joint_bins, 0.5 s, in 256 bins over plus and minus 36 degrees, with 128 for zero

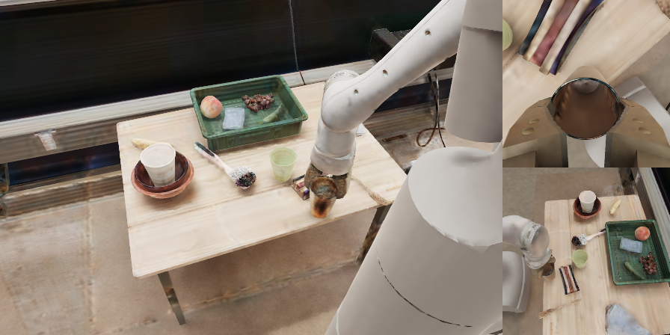R joints -2 21 46 128 -23 41 -75, 360 -92 97, 0 0 -100, -69 -73 0, 90. Camera -108 255 754, 65 -22 -72, -31 -95 0

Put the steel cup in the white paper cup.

127 122 129 126 136 133 120 112
